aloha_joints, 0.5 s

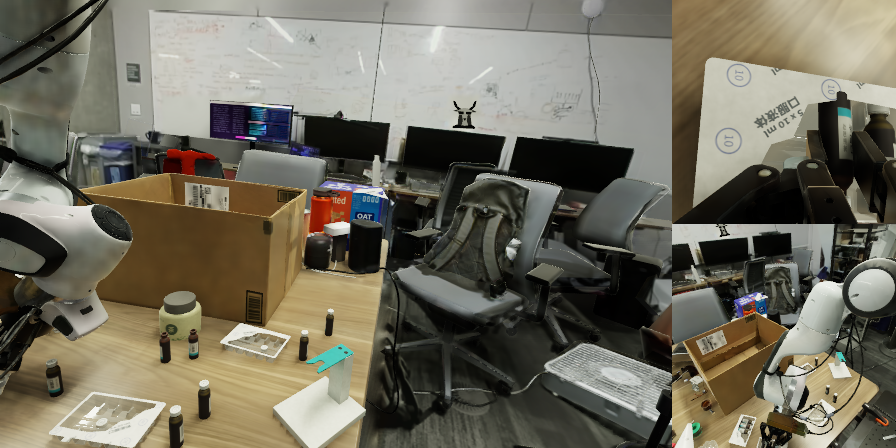R joints 3 42 26 -129 73 157 -9, 377 325 22, -18 61 -77, 69 64 34, 17. Camera 27 -302 449, 95 17 -27, 20 -97 9
[0.053, 0.730, 0.446, -2.257, 1.278, 2.741, -0.150, 0.21]

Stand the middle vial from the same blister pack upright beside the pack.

[0.193, 0.488, 0.422, -2.405, 1.203, 2.889, 0.194, 0.00]
